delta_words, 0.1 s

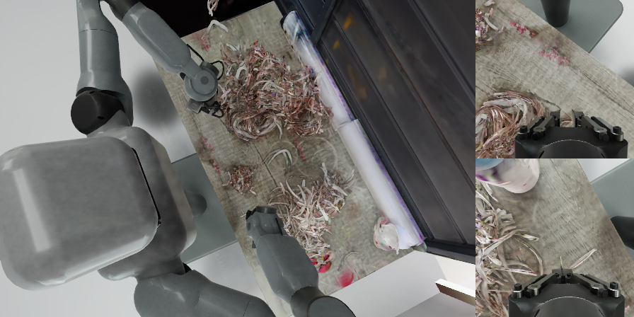R 73 1165 -20, 1 99 10, -100 1 9, 2. L -106 1086 357, 0 100 0, -89 0 46, 20. Camera 1220, 0 99 16, 100 0 0

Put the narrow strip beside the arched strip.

R left 2 up 1 close 2 L right 0 tipaway 0 open 1
